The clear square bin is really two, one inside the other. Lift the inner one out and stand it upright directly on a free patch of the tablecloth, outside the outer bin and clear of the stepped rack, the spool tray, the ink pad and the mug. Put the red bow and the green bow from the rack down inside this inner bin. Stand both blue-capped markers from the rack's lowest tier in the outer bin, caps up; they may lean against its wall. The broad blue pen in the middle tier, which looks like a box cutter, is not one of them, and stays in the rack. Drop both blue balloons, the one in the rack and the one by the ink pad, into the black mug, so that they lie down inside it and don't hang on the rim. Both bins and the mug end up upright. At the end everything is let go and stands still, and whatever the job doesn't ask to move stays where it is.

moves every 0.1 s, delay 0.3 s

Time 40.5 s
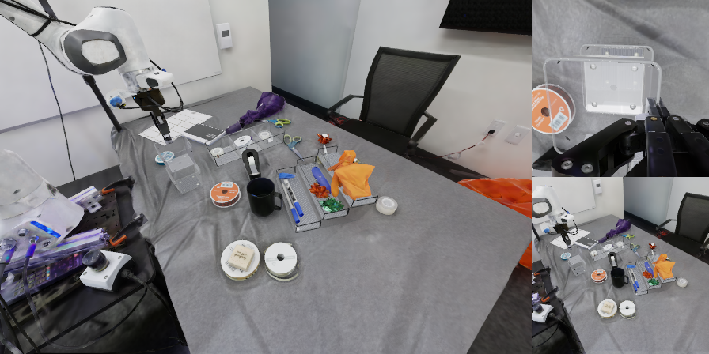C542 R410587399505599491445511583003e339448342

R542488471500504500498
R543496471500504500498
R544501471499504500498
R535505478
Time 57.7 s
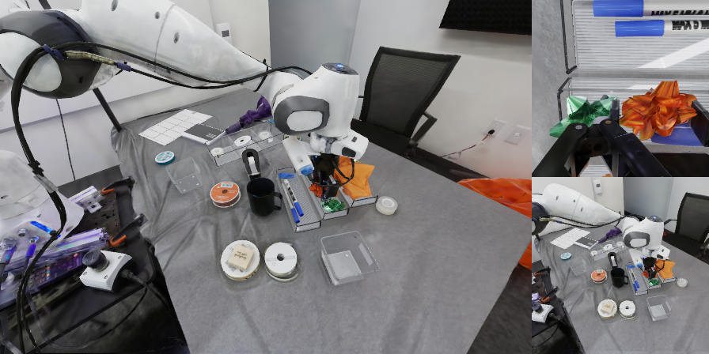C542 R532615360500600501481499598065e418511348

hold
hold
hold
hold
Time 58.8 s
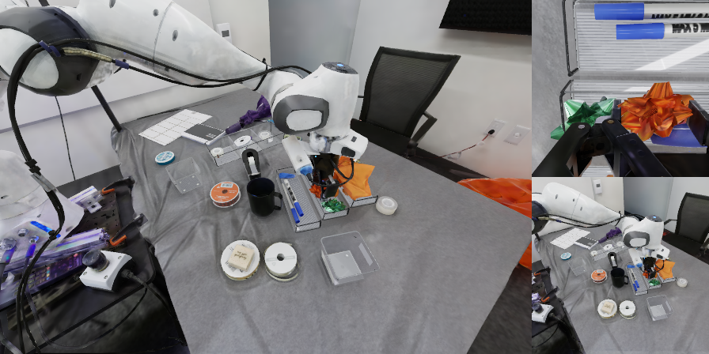C542 R531615359500600500481500598053e418510348

R500501499500500500466
R500502499500500500467
R500502500500500500467
R500502500500500500467
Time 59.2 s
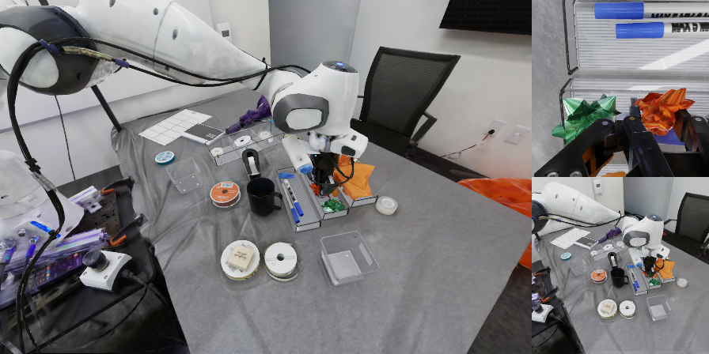C542 R531614359500600500481500598033e417510348

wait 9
R500487499
R500472499
R495449496
R489430493500499501490
R487436478500492502490
R487450464499486502490
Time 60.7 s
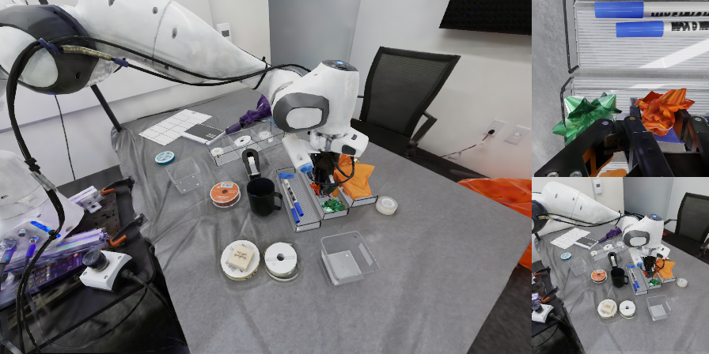C542 R532612360501600500481500598033e417507348

R489469458499484502490
R492486454499481503490
R495494455500479503490
R498496462500480502490
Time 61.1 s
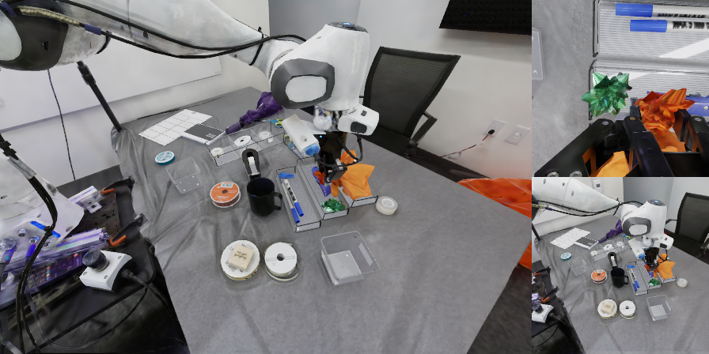C542 R532597352502600500473501596033e415500345

R502496462500480502490
R505496460500479501490
R506496465500480501490
R509496462501480501490
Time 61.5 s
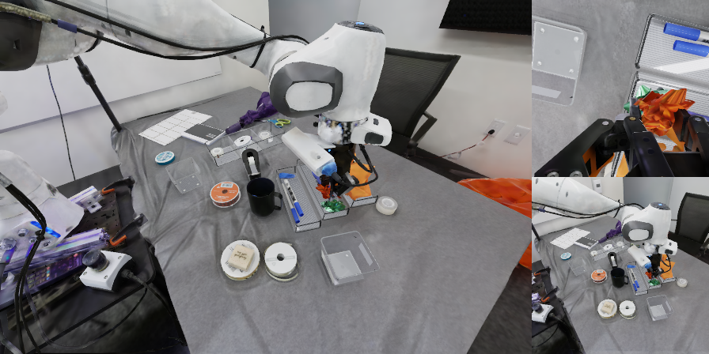C542 R531597338501600500456501590033e415499339

R511496459501479501490
R512496463501480500490
R512497464500481500490
R512497468500483500490
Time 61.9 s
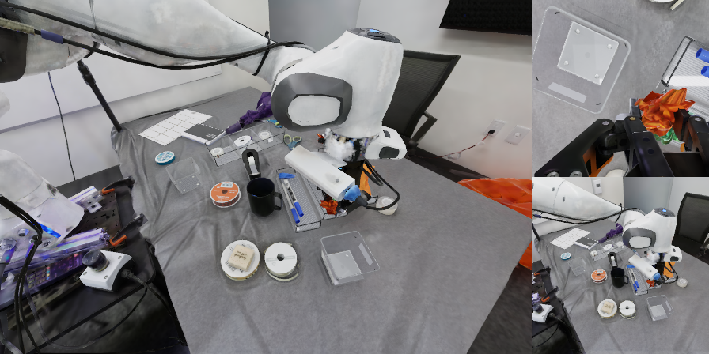C542 R532598327500600500439500580033e416502334

R511496473500485500490
R510495477501487500490
R509495482501490500490
R508497486500492500490
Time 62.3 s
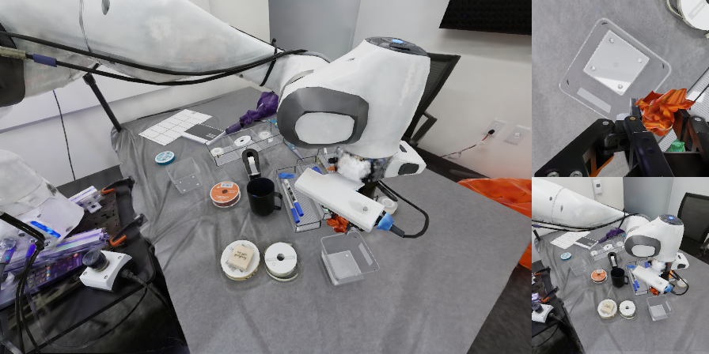C542 R534599316500600500427500569033e417507329

R507499490500493500490
R506500492500494500490
R506500493500495500490
R505500492500495500490
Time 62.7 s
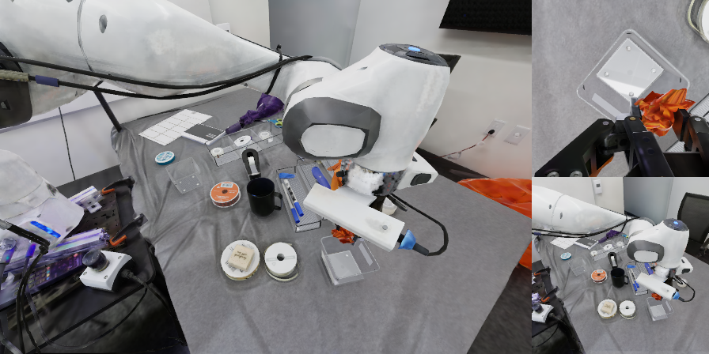C542 R535600311500600500422500563032e418511327

R505500491501495500490
R504498493501496500490
R504496494501497500490
R503494497
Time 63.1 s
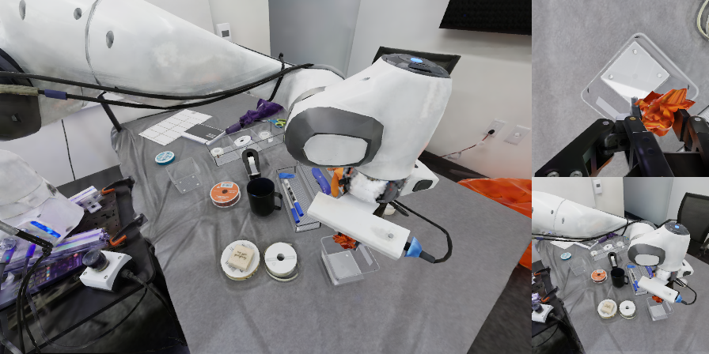C542 R536602309500600500420500560032e418515326

R503492498
R503492499
R502492499
R502493498
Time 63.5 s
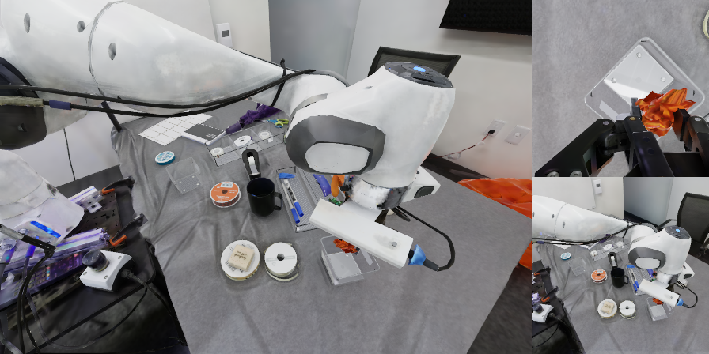C542 R536603308500600500420500559032e419517325

R501496498
hold
hold
hold
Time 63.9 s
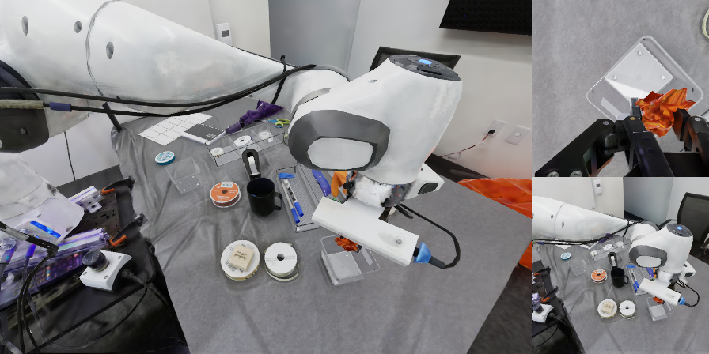C542 R537601308500600500419500558032e419518325

hold
hold
hold
hold
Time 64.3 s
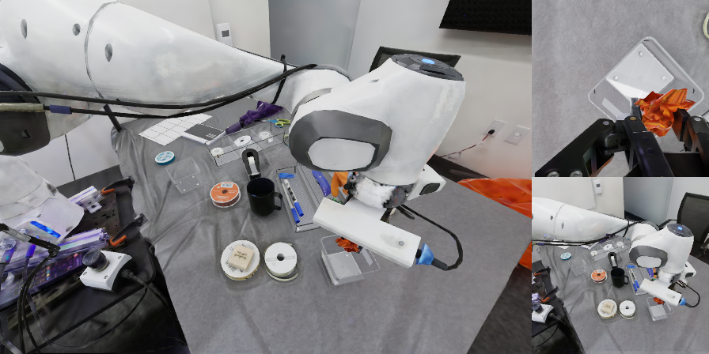C542 R537601308500600501419499558032e419518325

R499509499
R498519498
R498529497
R499535496
R501530496
R503526496
R504520496
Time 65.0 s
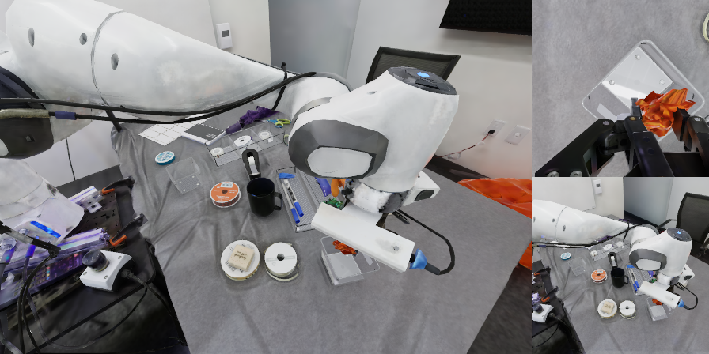C542 R535607308498600501419498558032e419520325

R504517496
R505514496
R505511496
R506510497
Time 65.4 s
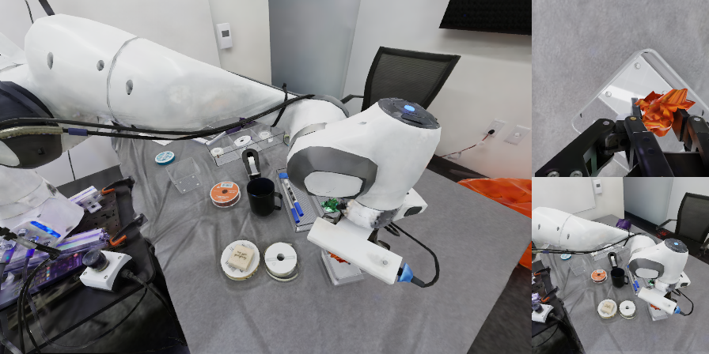C542 R535614308497600501419497558032e419524325

R506510497
R506511497499500497490
R507512497499500497490
R507509497499500497540
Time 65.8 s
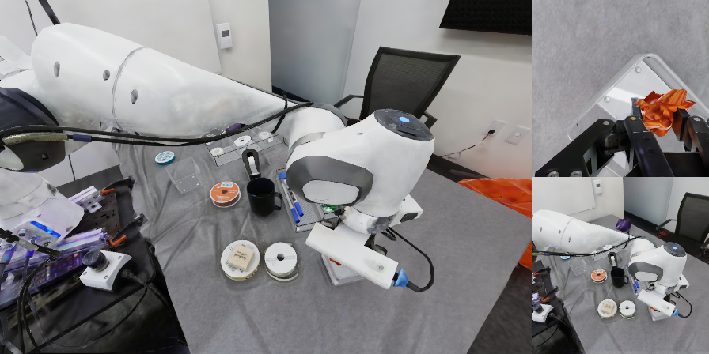C542 R534617307497600501419497558032e419525324

R507506497499500497540
R507504497499500497540
R507502498499500497535
R507502498499500497526
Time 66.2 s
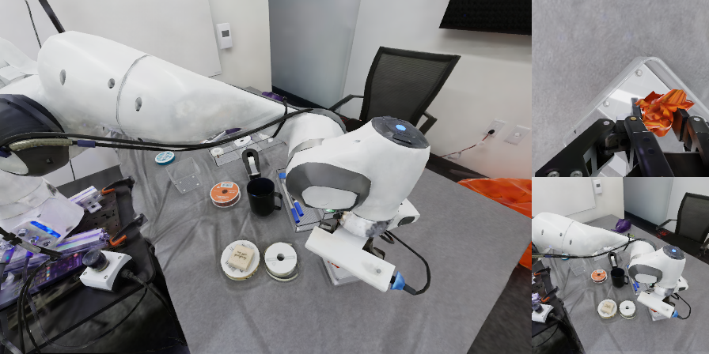C542 R534619307497600501419497558040e420527324

R506502498499500497517
R505502498499500498508
R502502498
R501501499
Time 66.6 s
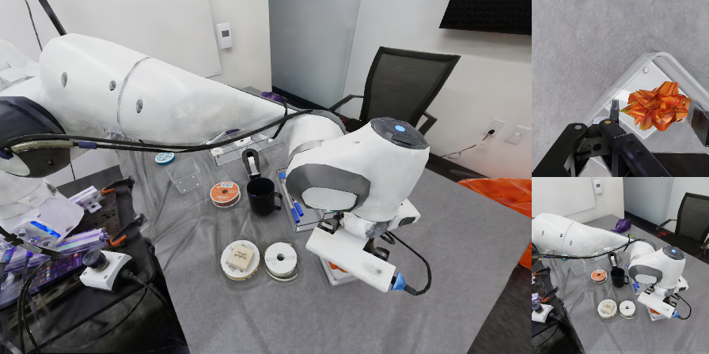C542 R535619307499600501419499558074e420527324

hold
hold
hold
hold
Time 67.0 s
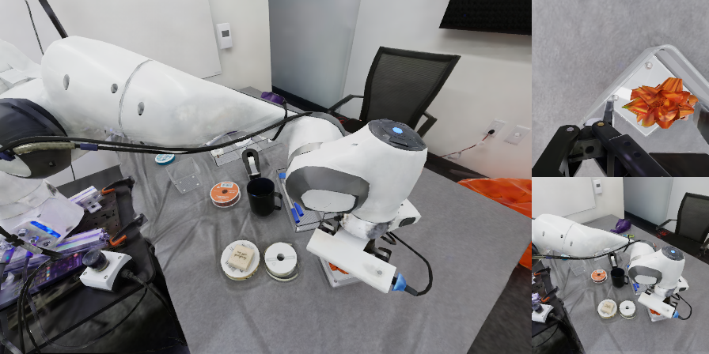C542 R536620307500600500419500558075e420528324

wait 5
R500486501
R501473502
R500458502
R499447503
R494452503
R490461504501500504500
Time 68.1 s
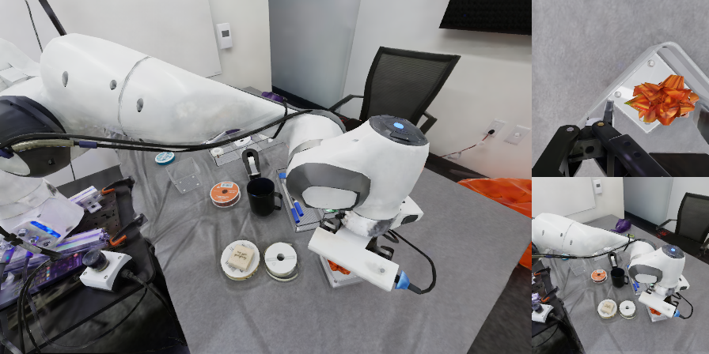C542 R538616307502600499418502558075e419526325

R488473504501500504500
R487482505501501504500
R487485513502506505494
R487485520502510505495
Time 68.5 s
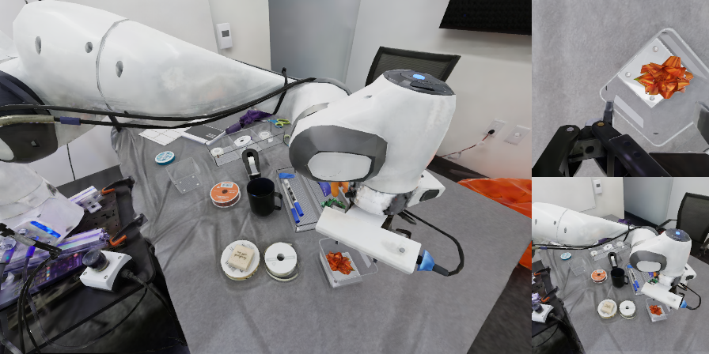C542 R540603307504600499418504558075e419521325

R489487532502517505489
R491490540502522504493
R491493545502525504485
R491496546502527504490
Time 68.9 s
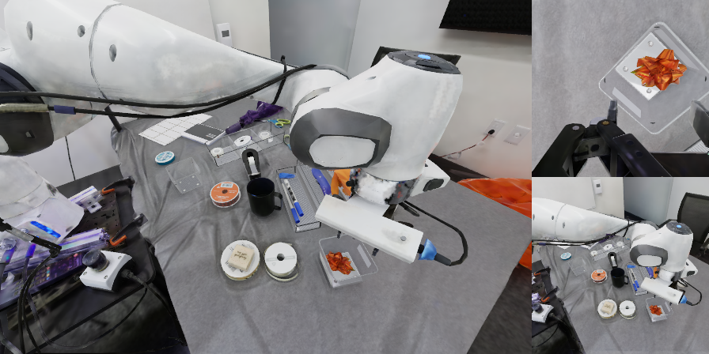C542 R540600310503600499422503563069e419518327

R491497545502527504484
R491497544502528504491
R491497543503528504484
R492497540503527503492
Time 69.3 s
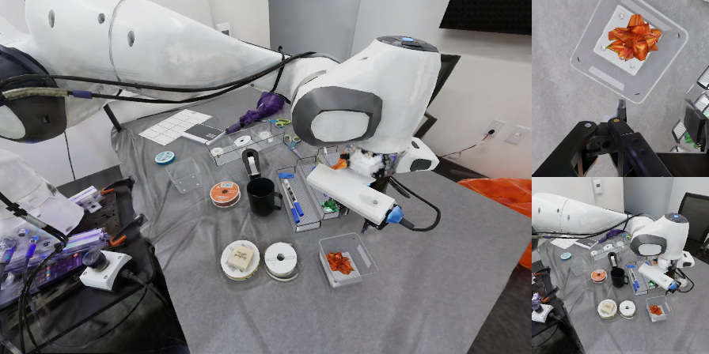C542 R541599323503600498439503579054e420518332

R492497529502521503493
R492497525502518503493
R492497522502517503493
R493498520502516503495
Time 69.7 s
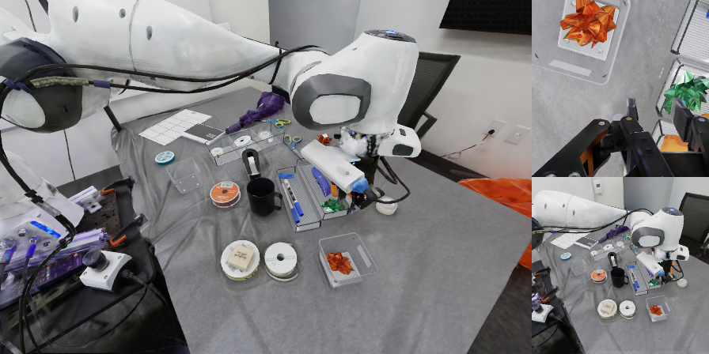C542 R541599336503600499459503591038e420518337

R493498518502513504500e501505506
R493501514502510504500
R494505511502508503500e501509503
R495509508502507502500
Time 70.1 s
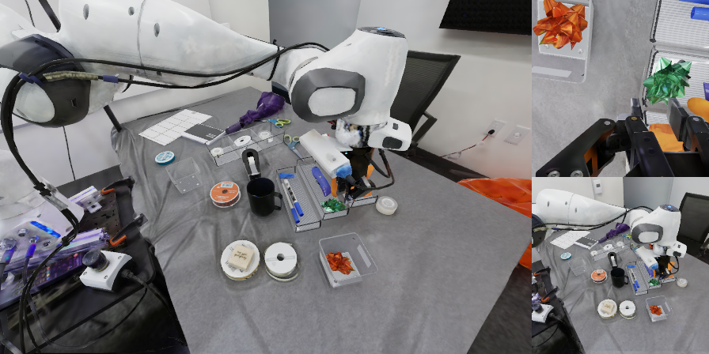C542 R541599341503600498472503596030e420518340

R495510507502507503500
R496510507502506502500e501510501
R497509507502505502500e501510501
R496506506502504502500
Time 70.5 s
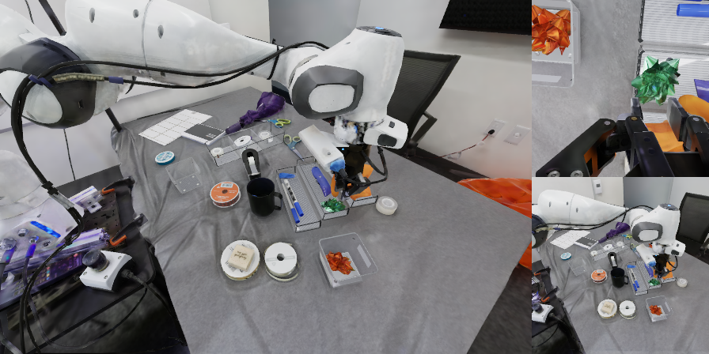C542 R541600343502600498477502597030e420519341

R497503505502504502500
R497501504502504502500
R496501504502503502500e500502500
R495501503502503502500e500501500
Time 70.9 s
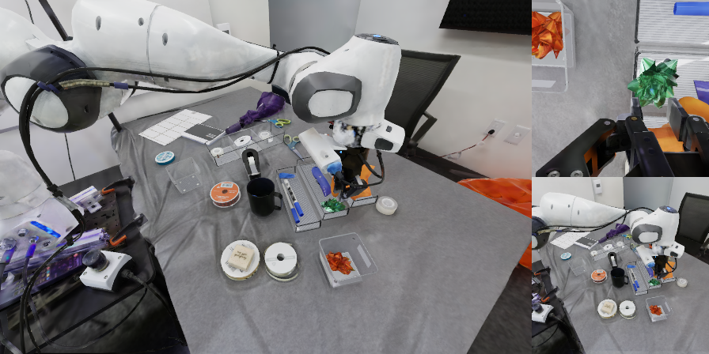C542 R541602344501600498478502598031e420521341

R494501503502503502500
R495501502502502502500
R495500502e500500500
R496500501
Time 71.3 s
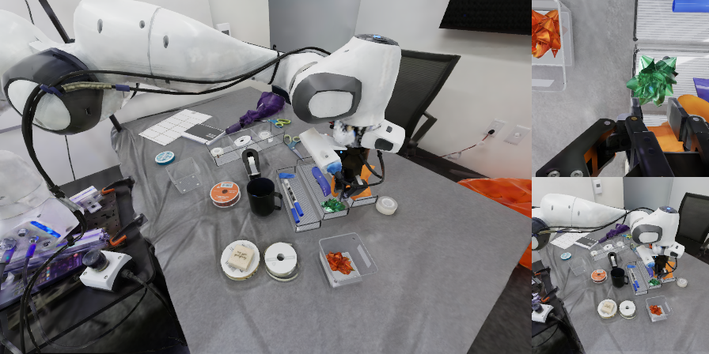C542 R541602345502600499480501598031e420522341

R498499500
hold
hold
R495508502
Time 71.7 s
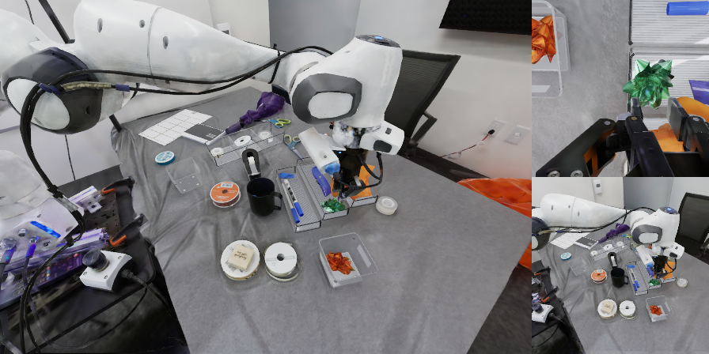C542 R540602345500600500481500598031e420522341

R492516504
R493516504
R495517504
R496514503
R498511502
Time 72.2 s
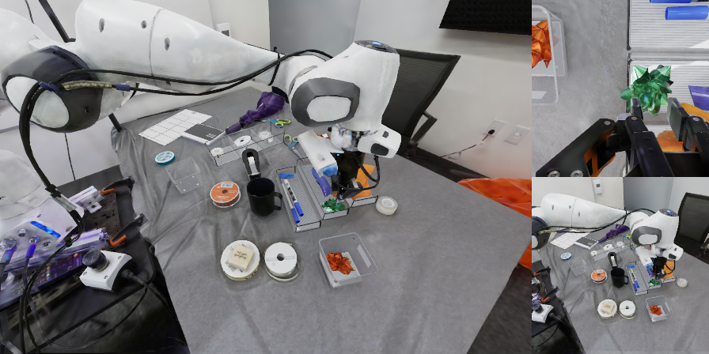C542 R538606346499600500481499598031e420521342

R499510501
R500508501
R501508501
R502508501
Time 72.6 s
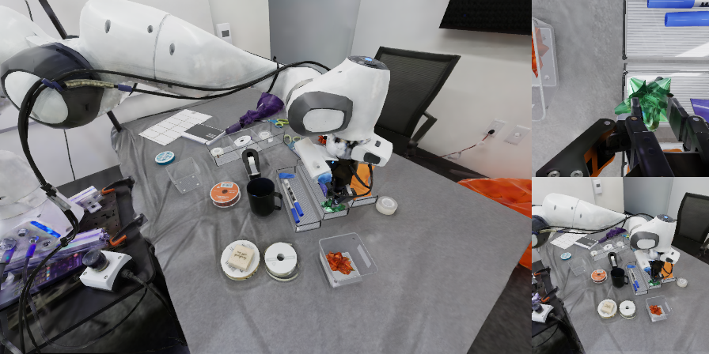C542 R537611347498600500481500598031e420520342

R502509501
R503510501
R503509501
R504508501
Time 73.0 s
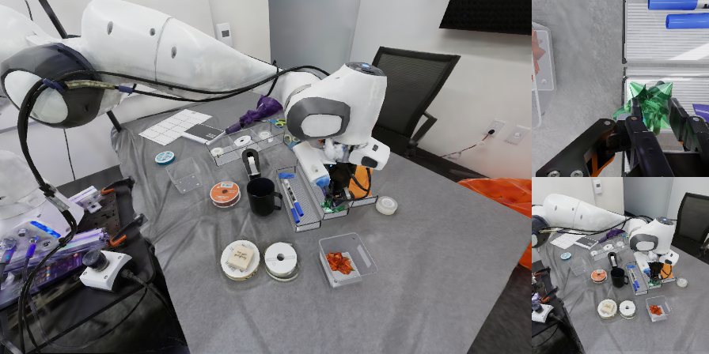C542 R536613346498600500481499598031e420520342

R504507501
R504506501
R504506501
R504506501
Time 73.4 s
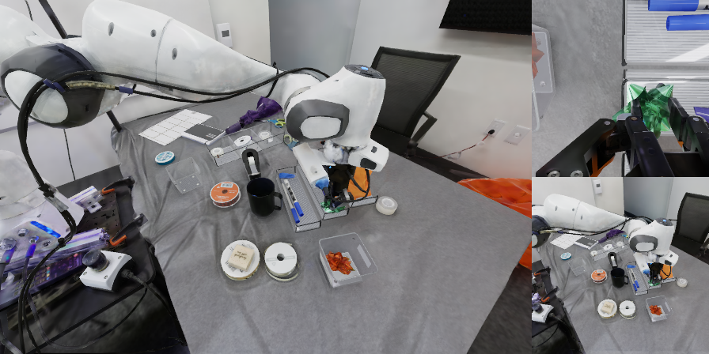C542 R536613346498600500481499598031e420520342

R504505501
R503504501
R502502501
R501502501
R501502501
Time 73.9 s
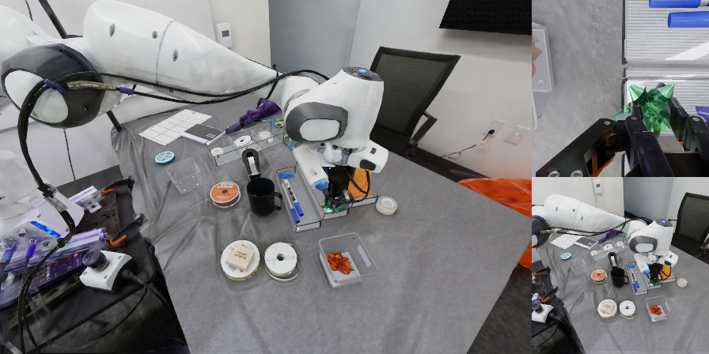C542 R537614347499600500481500598031e420520342

R500502501
R500502501
R500502501500501500470
R500502501500501500470
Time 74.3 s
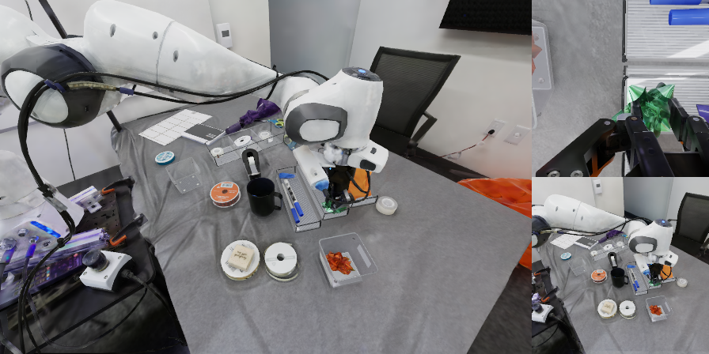C542 R537614347500600500481500598031e420520342

R499502501500501500473
R499502501500500501482
R499502499500500501485
R499502499500500501485
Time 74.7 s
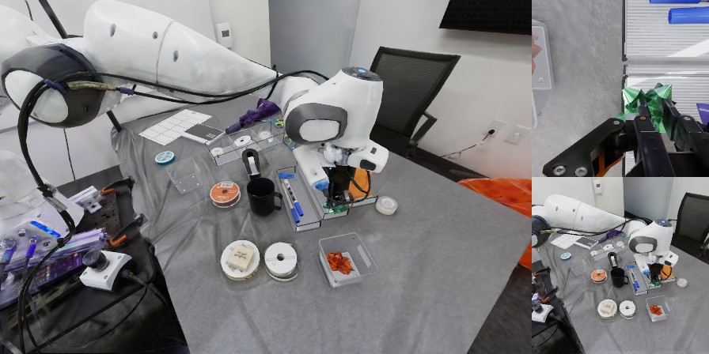C542 R537614347501600500482500598016e420520342

R499502499500500501485
R499502499
R499502499
R499502499
R499502499
R499502499
R499502499
R499502499
R499502499
R499502499
R499502499
R499502499
R499502499
R499487499
R498473499
R492452495500498501490
R485434490500496501490
R483440476500488502490
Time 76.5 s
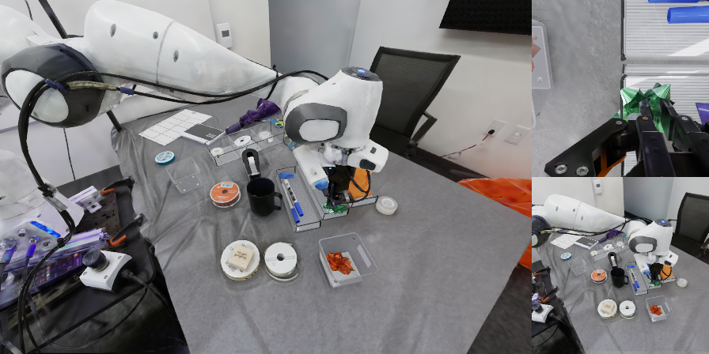C542 R538614347501600500482500598015e420518343

R483452463500480502490
R485471453499475503490
R487486448499472504490
R490493450499470503490
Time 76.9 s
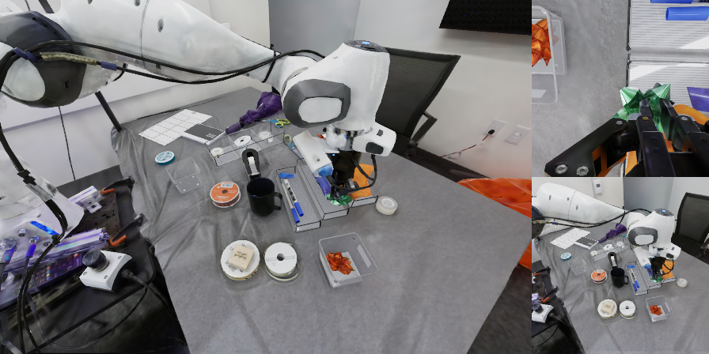C542 R538600343503600500475500597015e418510341

R493494453500470503490
R496492455500470503490
R498491458500471502490
R500491468500477502490
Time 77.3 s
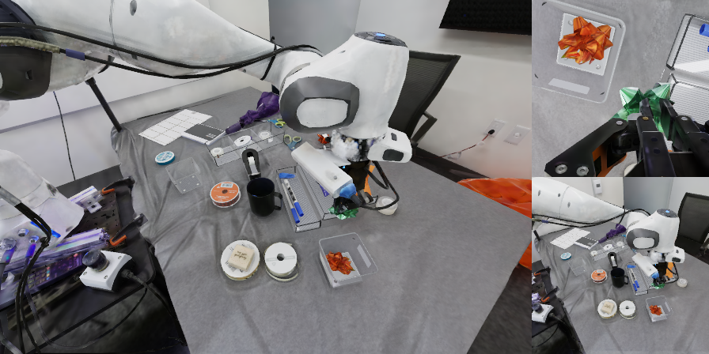C542 R536599328502600500451501587015e417507335

R501492472500480502490
R502492476500482502490
R503492477500484501490
R503492479500486501490
